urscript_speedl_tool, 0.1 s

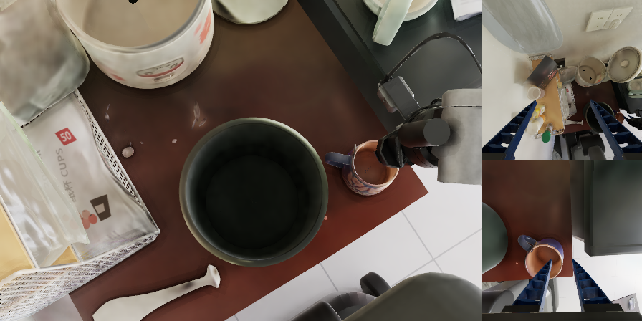R 275 1009 216, -7 98 18, 86 -3 50, 39. L -342 439 166, -21 83 52, 92 -1 39, 101. Camera 1126, 0 98 18, 100 0 0

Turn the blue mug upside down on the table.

speedl(in_tool([-0.045, -0.026, -0.015, 0.28, 0.61, -0.25]), a=5) # right
rq_move(129) # right
speedl(in_tool([0.000, 0.000, 0.000, 0.00, 0.00, 0.00]), a=5) # left
rq_move(0) # left
